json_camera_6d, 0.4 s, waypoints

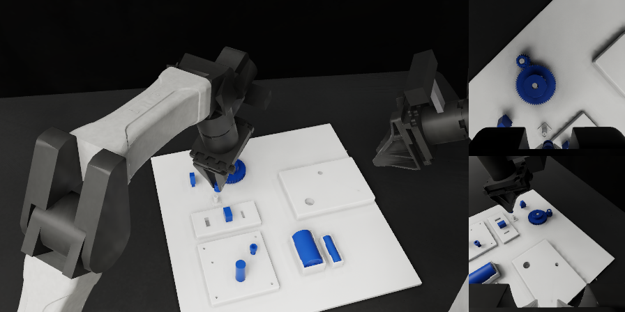R 243 1 774, -75 15 64, 39 -68 62, 24. L -30 49 824, 13 46 88, 88 35 -32, 11. Camera 706, 0 -67 -74
{"right": {"position": [0.243, 0.001, 0.774], "rotation": [-0.531, -0.714, -0.455, 0.388, -0.683, 0.619], "gripper": 0.024}, "left": {"position": [-0.030, 0.049, 0.824], "rotation": [0.457, -0.814, 0.359, 0.880, 0.354, -0.316], "gripper": 0.011}}

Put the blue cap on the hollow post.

{"right": {"position": [0.243, 0.001, 0.774], "rotation": [-0.532, -0.714, -0.456, 0.388, -0.684, 0.618], "gripper": 0.024}, "left": {"position": [-0.033, 0.049, 0.835], "rotation": [0.444, -0.823, 0.355, 0.886, 0.343, -0.313], "gripper": 0.000}}
